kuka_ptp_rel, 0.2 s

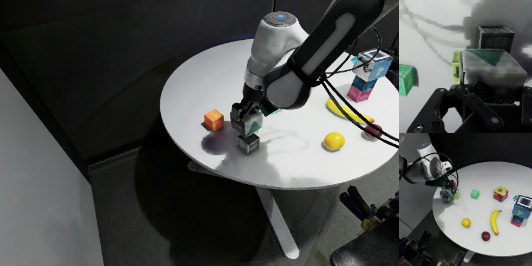R joints 11 47 3 -108 -15 167 20, 640 180 105, 21 3 -98, -14 99 0, 68. Camera 152 533 657, 65 -24 -72, -42 -90 -9

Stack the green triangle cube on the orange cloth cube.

PTP_REL {A1 0.47, A2 -0.01, A3 -0.42, A4 -0.10, A5 0.03, A6 0.21, A7 0.22}
GRIP(27.7)
